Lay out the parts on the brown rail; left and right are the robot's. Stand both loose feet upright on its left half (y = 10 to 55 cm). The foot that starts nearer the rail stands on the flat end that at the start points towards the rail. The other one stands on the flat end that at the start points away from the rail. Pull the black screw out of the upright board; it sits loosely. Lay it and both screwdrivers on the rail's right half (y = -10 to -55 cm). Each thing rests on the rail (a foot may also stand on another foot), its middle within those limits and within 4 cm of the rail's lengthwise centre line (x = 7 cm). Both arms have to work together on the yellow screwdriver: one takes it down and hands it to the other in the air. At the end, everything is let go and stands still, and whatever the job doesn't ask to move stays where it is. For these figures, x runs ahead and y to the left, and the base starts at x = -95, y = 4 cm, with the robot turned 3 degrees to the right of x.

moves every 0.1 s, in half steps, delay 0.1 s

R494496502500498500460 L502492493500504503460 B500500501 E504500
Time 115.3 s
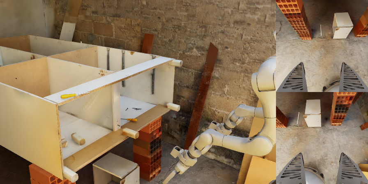C520 R627764695463589529563501578119e712660614 L547762609458586530561503579119e640659522 E500530

R488492505501496502460 L505480483501506507460
R466478512504492505460 L510450458503516516460
R447466517504488507467 L517426439502524524464
R436456526505484509476 L524412419501528530472
R435452528506482508500 L531406415503530532495
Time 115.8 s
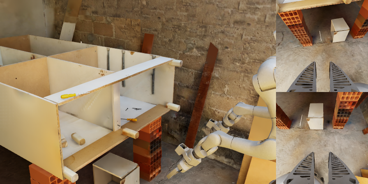C520 R619758698457586528557502582040e712660618 L550747600450577539571511569036e647651506 E500530

R435452528506484508500 L530404411501532533500
R436454529506484508500 L536406414503534532500
R435454528506484508500 L537406416503534532500
R435454528506482508500 L540406416501532530500
R432452527506482508500 L539406421500532528500
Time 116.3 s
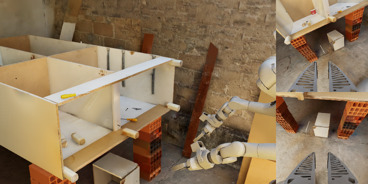C520 R603747704448582525544501590041e709661629 L555719579441558556580533549037e657625478 E500530

R432450530506484508500 L538406423500534528500
R433452529505484509500 L527404426491532518500
R438456528505484509500 L517402432482530510500
R457468520505490506500 L509392448477528506500
R472480510504494505500 L505394449471526503500
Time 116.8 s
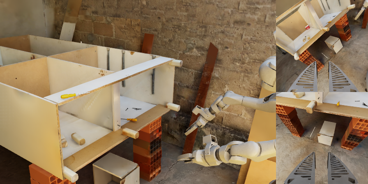C520 R590737710440577521533499594041e705660638 L558691561448555566583551523037e661596466 E500530

R486492499 L502396449469526500500
R493496498 L499396449467526498500
R495498497 L499396449469524500500
R495498497 L498398447469524500500
R496500495 L495398447469524500500
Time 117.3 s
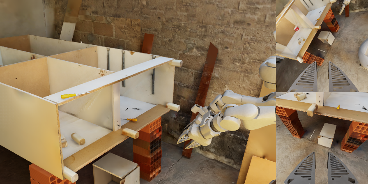C520 R588736710439577521532499595041e704660640 L556663547460571558583555489037e660569464 E500530

R496500495 L494394448469526500500
L490394444470524501500
L488394445470524501500
L487400449470522501500
L488408453473522502500
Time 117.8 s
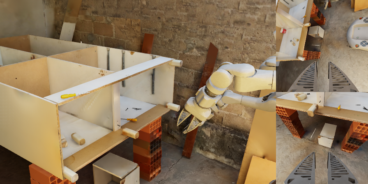C520 R588736710439576521531499595041e704660640 L554635533470585543576549457037e657553467 E500530

L493438469483516501500e476432525
L495466481492508499500e485436525
L500490484493502498500
L501498494
hold
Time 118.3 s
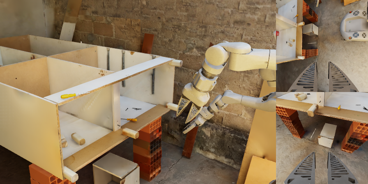C520 R588736710439576521531499595041e704660640 L553626529472588538572545447037e653544470 E500530

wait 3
B504502499
B509505497
B513507496
B517509495
B518510495
B519510495
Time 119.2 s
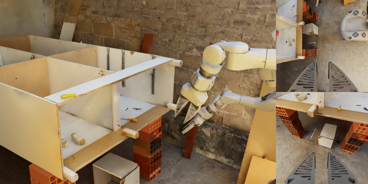C520 R585736711439576521532499595041e701660641 L550626529473589537572545447037e650543471 E500530

B519510494
B520511494
B520511494
B520511494
B520511494
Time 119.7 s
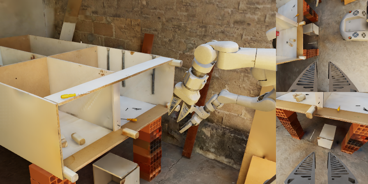C520 R581736713439576522533499594041e696660641 L543626532473589538571545446037e643543473 E500530

B519511494
B519510494
B519510494
B520510494
B520511494
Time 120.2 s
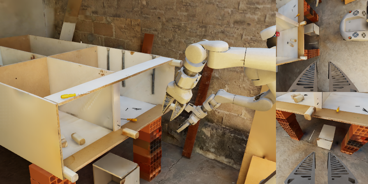C520 R577736716440576523534499594041e691660642 L536626536474589538570545445037e636543474 E500530

B520511494
B520511494
B520511494
B519511494
B519511494
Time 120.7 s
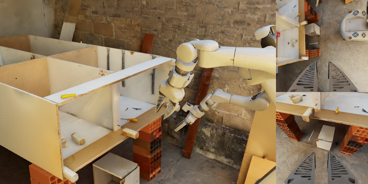C520 R573736718440576524536499593041e686660643 L530626539474589539570545444037e628543476 E500530

B519511494
B519510494
B520510494
B520510494
B520511494
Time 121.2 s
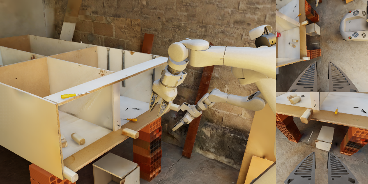C520 R569736721440576524537499593041e681660644 L523626542475589539569545443037e621543478 E500530

B520511494
B520511494
B519511494
B519511494
B519511494
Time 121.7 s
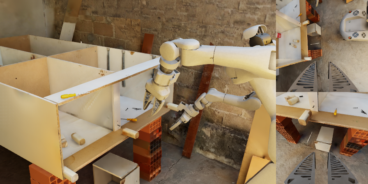C520 R565736724441576525538499592041e676660646 L517626546475589539568545442037e613543480 E500530

B519511494
B520511494
B520511493
B520511494
B520511494
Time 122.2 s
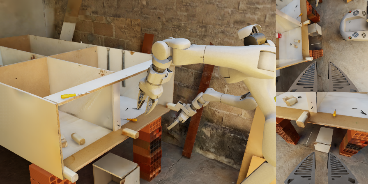C520 R561736727441576526540499592041e671660647 L510626549476589540567545441037e606543482 E500530

B520510494
B519510494
B519510494
B519511494
B519511494
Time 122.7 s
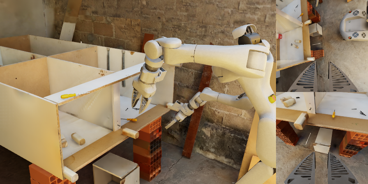C520 R557736730441576527541499591041e666660648 L504626553477589540566545440037e598543485 E500530

B520511494
B520511494
B520511494
B520511494
B519511494
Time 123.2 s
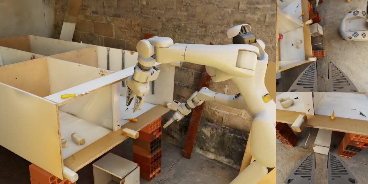C520 R554736733442576528542499591041e661660649 L497626557477589540565545439037e591543487 E500530

B519511494
B519511494
B519511494
B520511494
B520511494
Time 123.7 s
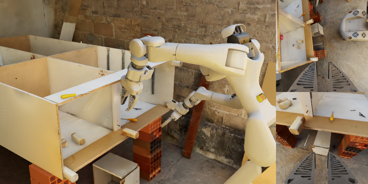C520 R550736735442576529544499590041e656660651 L491626560478589541565545438037e583543490 E500530

B520511494
B520511494
B519511494
B519511493
B519511494
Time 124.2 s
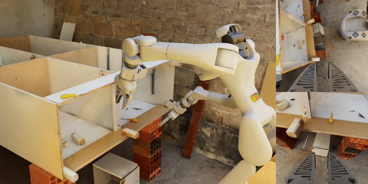C520 R546736739443576530545499589041e651660652 L485626564478589541564545437037e576543492 E500530

B519511494
B519511494
B520510494
B520510494
B520510494
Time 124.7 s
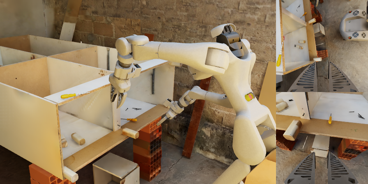C520 R543736742443576530546499589041e646660654 L479626569479589541563545436037e569543495 E500530

B520511494
B519511494
B519511494
B519511494
B519511494
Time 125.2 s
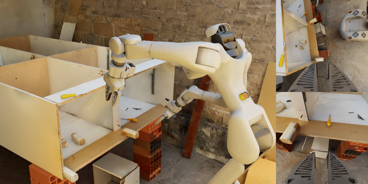C520 R539736745444576531548499588041e641660656 L473626573479589542562545435037e562543498 E500530

B519511494
B519511494
B520511494
B520511494
B520511494
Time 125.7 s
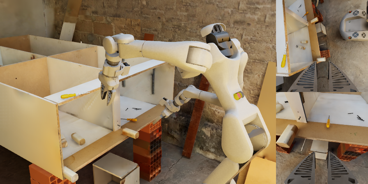C520 R535736748444576532549499587041e637660657 L466626577480589542561545434037e555543501 E500530

B519511494
B519511493
B519511493
B519511494
B519511494
